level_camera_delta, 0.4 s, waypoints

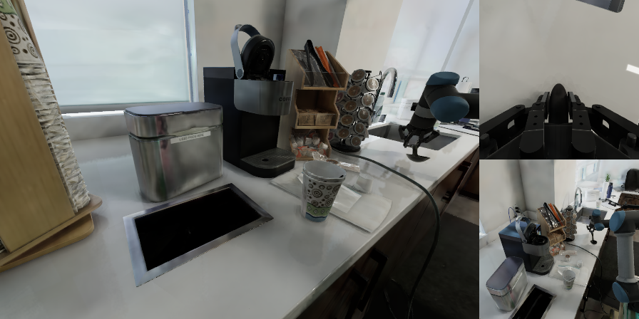R 766 254 800, 24 92 31, 81 -1 -59, 25. Camera 305, 1 40 91, 100 -3 0

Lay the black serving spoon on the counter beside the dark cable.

R500505500499500500475
